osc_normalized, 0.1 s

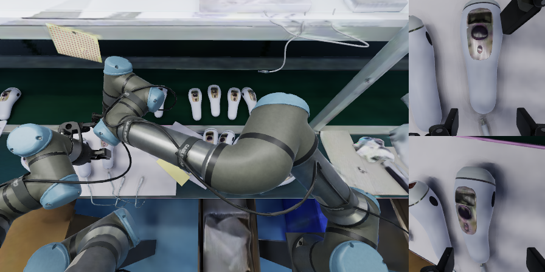R 436 371 111, -25 37 -89, 16 -90 -41, 77. L 336 407 101, 25 4 -97, 18 -98 0, 66. Camera 77 4 757, 48 -1 -88, 0 -100 1

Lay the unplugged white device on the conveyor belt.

[0.001, -0.005, -0.002, 0.005, -0.003, -0.005, -0.77, 0.000, 0.000, 0.000, 0.000, 0.000, 0.000, -0.50]
